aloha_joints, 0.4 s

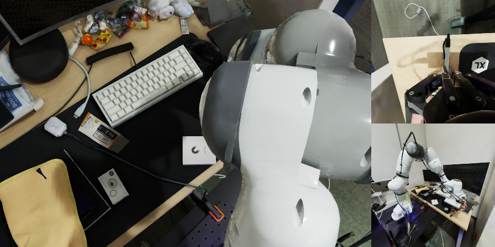R joints -47 25 -14 -128 13 153 -63, 252 -479 30, 0 0 -100, 16 99 0, 10. Camera 125 12 936, 25 -25 -93, -71 -71 0
[-0.824, 0.435, -0.239, -2.240, 0.230, 2.678, -1.100, 0.11]

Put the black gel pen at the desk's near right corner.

[-0.828, 0.480, -0.229, -2.208, 0.243, 2.689, -1.108, 0.00]
